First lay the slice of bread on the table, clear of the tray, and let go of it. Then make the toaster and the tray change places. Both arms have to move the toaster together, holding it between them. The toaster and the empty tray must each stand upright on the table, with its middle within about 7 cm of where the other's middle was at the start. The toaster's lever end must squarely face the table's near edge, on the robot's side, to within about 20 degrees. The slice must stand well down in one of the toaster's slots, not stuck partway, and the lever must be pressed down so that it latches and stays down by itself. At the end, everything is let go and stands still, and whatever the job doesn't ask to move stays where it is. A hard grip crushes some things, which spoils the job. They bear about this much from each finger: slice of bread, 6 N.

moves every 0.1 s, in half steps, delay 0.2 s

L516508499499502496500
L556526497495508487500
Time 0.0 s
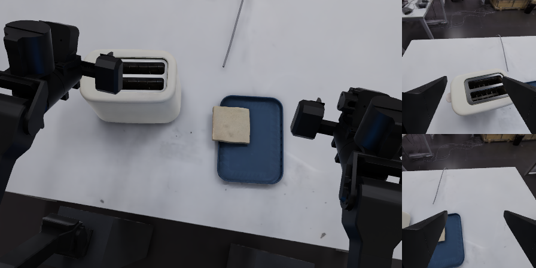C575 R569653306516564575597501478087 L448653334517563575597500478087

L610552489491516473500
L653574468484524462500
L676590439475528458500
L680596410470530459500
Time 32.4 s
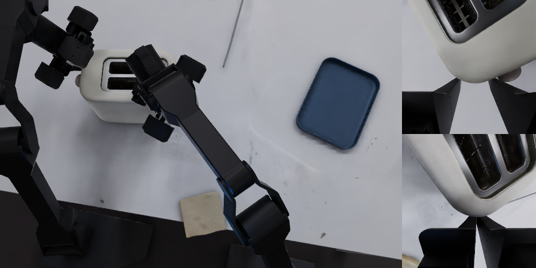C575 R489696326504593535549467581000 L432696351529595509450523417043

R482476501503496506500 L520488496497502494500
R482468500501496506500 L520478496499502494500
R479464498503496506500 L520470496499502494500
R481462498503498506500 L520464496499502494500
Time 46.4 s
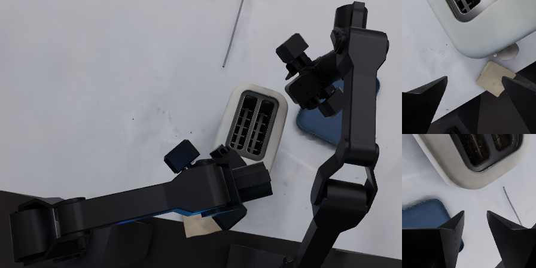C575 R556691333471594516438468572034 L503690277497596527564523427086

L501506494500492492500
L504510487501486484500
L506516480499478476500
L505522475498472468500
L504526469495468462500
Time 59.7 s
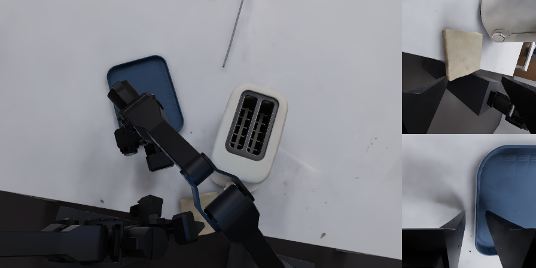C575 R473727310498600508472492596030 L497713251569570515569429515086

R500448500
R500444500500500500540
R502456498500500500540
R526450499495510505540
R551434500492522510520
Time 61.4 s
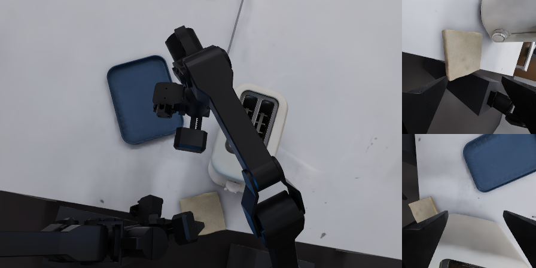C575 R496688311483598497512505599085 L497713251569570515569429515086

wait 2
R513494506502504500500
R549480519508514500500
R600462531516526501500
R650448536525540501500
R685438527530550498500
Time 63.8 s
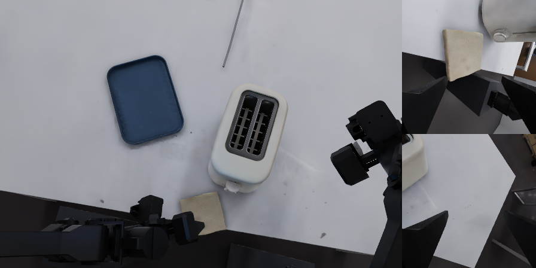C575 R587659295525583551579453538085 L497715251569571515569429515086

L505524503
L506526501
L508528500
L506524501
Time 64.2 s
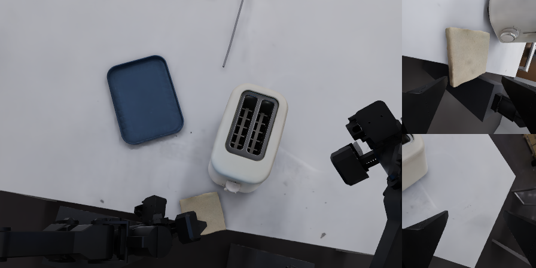C575 R587659295525583551579453538085 L498719252569570516569429515086

L511522504
L515524503
L515520503
L519510504
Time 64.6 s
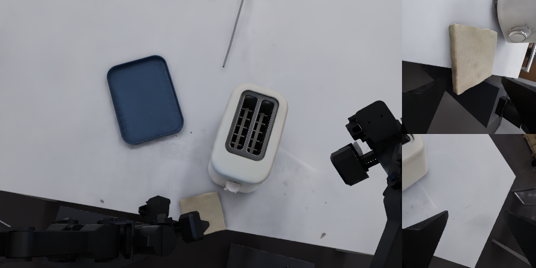C575 R587659295525583551579453538085 L500724252569571516569429515086

L526502507
L519500504
L506500501
L500494498
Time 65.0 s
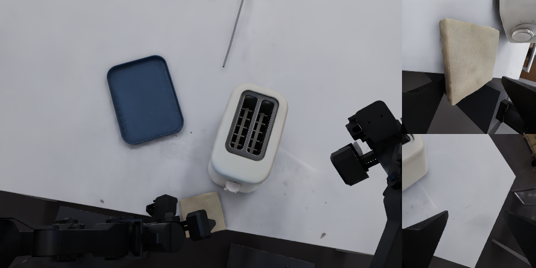C575 R587659295525583551579453538085 L504726253569571516569429515086

L500486498
L498464500500500500460
L498444500500500500460
L502442502500500500474
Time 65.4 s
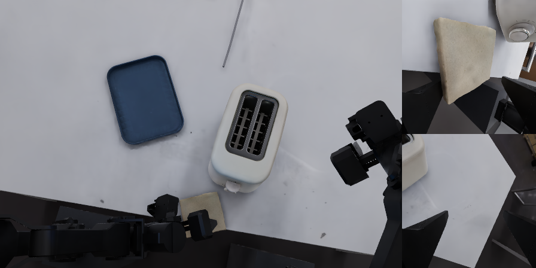C575 R587659295525583551579453538085 L504724253569571515569429515079

L502450502
L502472500500500500493
L502490500500500500479
L502500500500500500494
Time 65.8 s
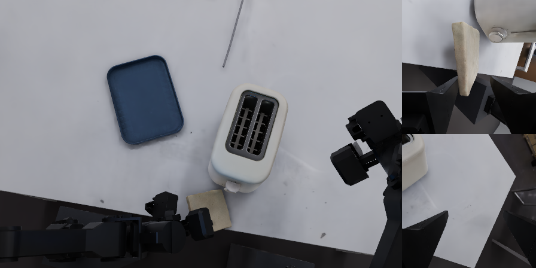C575 R587659295525583551579453538085 L505714253569571516569429515041

L502498500500500500508
hold
hold
hold
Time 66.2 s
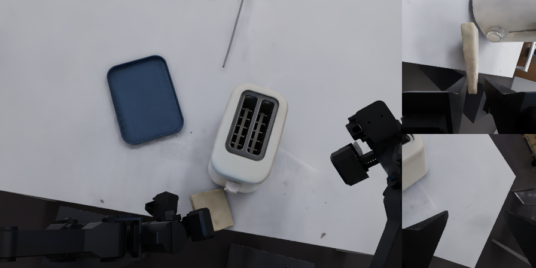C575 R587659295525583551579453538085 L505713253569571515569430515025

hold
L500500500500500500484
L500498500500500500484
L500500500500500500493
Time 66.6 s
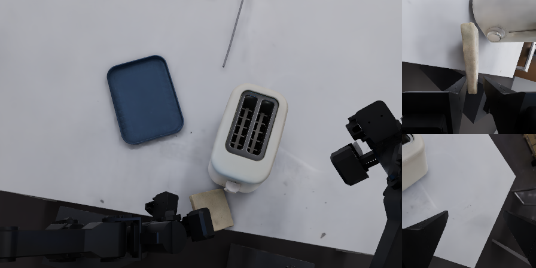C575 R587659295525583551579453538085 L505713253569571515569430515021

hold
hold
hold
hold
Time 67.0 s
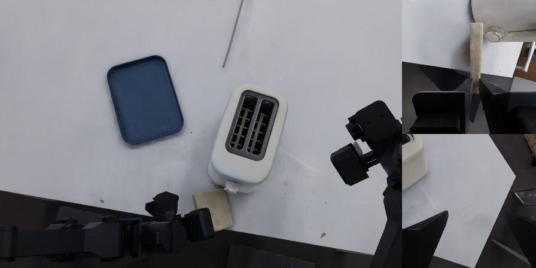C575 R587659295525583551579453538085 L505713253569571515569429515008

L480478504499500506500
L462456505500498512500
L452436526503494518500
L453428542505492517500
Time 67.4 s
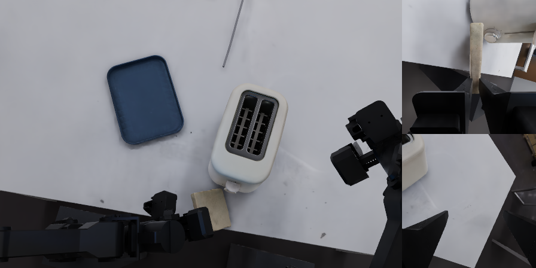C575 R587659295525583551579453538085 L503710254567572516571431516008

L459422559507488517500
L463424562505488517500
L470422567505488517500
L476422566503490518500
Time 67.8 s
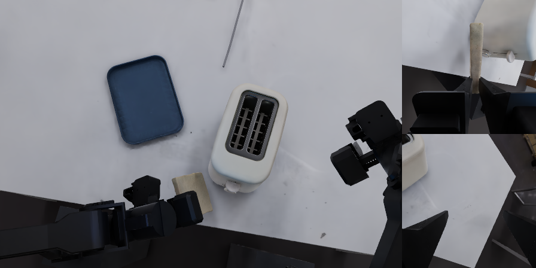C575 R587659295525583551579453538085 L494696263556580522578440518008

L484422566502492520500
L490418565502492522500
L502418563501498524500
L512418561497502527500
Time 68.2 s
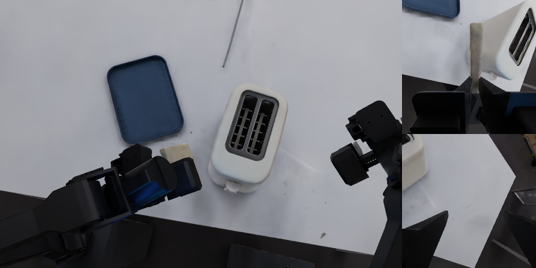C575 R587659295525583551579453538085 L490681276544586527584450523008

L531418553491506528500
L543420543489510529500
L531452521493508518500
L510484508499504506500
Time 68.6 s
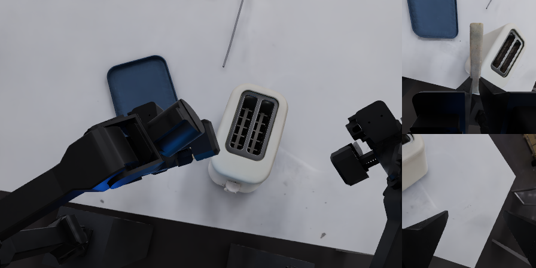C575 R587659295525583551579453538085 L494664288527593524592468523008

hold
hold
hold
hold
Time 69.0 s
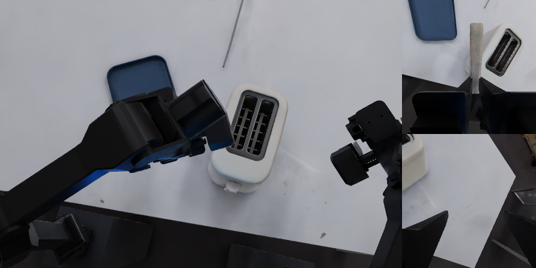C575 R587659295525583551579453538085 L497660289522595521594473520008

L505498503502504500500
L525494513507514503500
L546490526511528506500
L564490534516538509500
L572494537518544511500
L576498536518546511500
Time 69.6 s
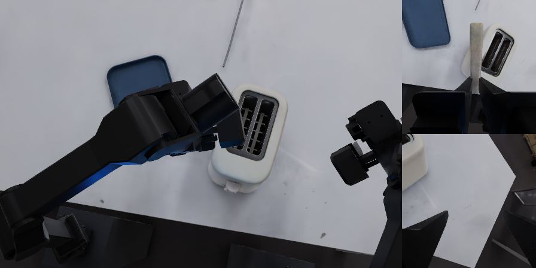C575 R587659295525583551579453538085 L503659293523595523597475507008

L570502533516542511500
L556504526514534508500
L534506516509522504500
L513502506504508501500
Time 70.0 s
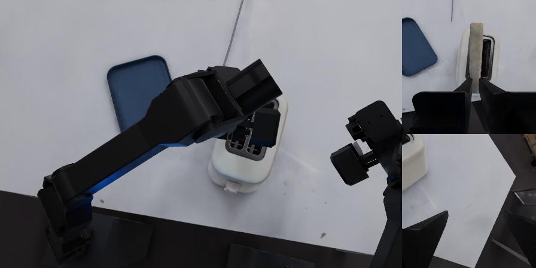C575 R587659295525583551579453538085 L517659300524593526595483475008

hold
hold
hold
hold
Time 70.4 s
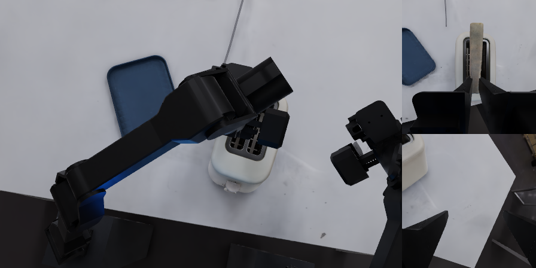C575 R587659295525583551579453538085 L520660301524593527594485468008

L504512501499500504500
L506524501499500506500
L506528501499500506500
L504528501498500509500
L506526499498500509500
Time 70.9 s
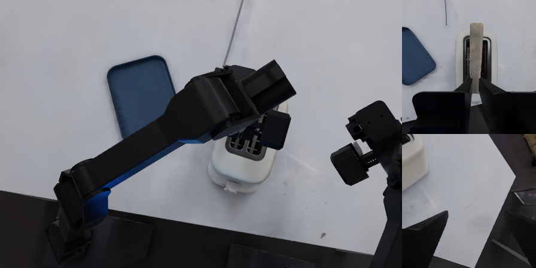C575 R587659295525583551579453538085 L521664301522594527594487468008

L506528499498500509500
L506528497498500509500
L504530497496500509500
L502530498495500507500
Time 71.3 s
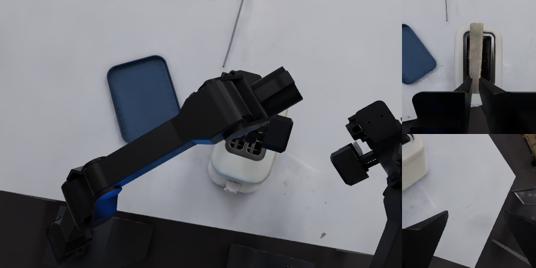C575 R587659295525583551579453538085 L522669301516595525594492468008

L502530500495500507500
L504530501495500507500
L504528501495500507500
L504528501495500507500
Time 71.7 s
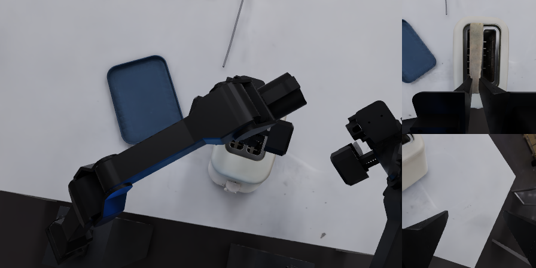C575 R587659295525583551579453538085 L522674301512597523595496468008

L505530503495500507500
L505524503495500505500
L503524504495500505500
L503526506493500505500
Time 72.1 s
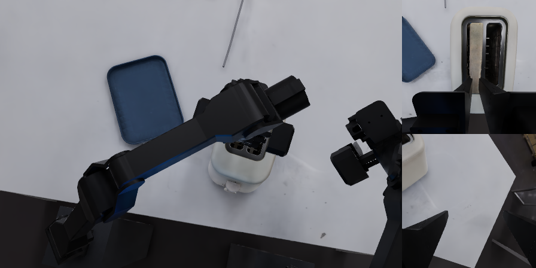C575 R587659295525583551579453538085 L523680301507598519595499468008

L500518502494500503522
L502508500498500500522
L500502500500500500512
hold
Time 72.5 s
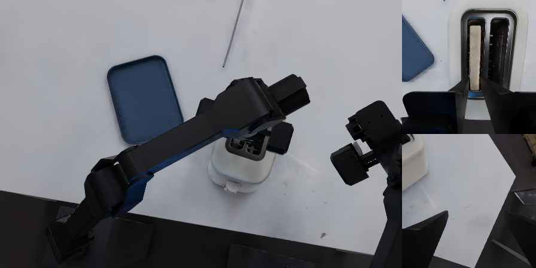C575 R587659295525583551579453538085 L523684302505599516595500469026

hold
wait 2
L496478489504502491500
L493460477509504482500
L492454467510506480470
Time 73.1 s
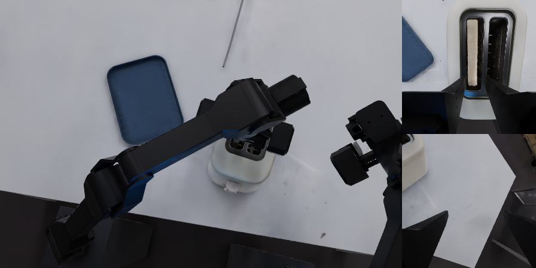C575 R587659295525583551579453538085 L523683301506599516595500468030

L489462465509508484470
L493478477512508479484
L498488492515508471500
L502494500516508468500
